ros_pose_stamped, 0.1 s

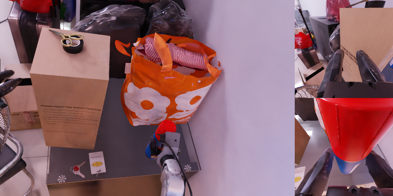R 344 -293 176, 85 -13 -51, -15 -99 0, 58. L 452 158 359, 76 -63 -15, -64 -77 2, 21. Camera 13 -2 919, 54 -28 -79, -14 -96 25
right_pose: {position: {x: 0.3443, y: -0.2932, z: 0.1760}, orientation: {x: 0.865, y: -0.065, z: 0.496, w: 0.036}}
right_gripper: {position: 0.0578}
left_pose: {position: {x: 0.4516, y: 0.1580, z: 0.3590}, orientation: {x: 0.716, y: -0.252, z: 0.609, w: 0.229}}
left_gripper: {position: 0.0213}

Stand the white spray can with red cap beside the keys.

right_pose: {position: {x: 0.3463, y: -0.2930, z: 0.1810}, orientation: {x: 0.861, y: -0.064, z: 0.502, w: 0.037}}
right_gripper: {position: 0.0165}
left_pose: {position: {x: 0.4516, y: 0.1578, z: 0.3589}, orientation: {x: 0.716, y: -0.252, z: 0.609, w: 0.229}}
left_gripper: {position: 0.0205}
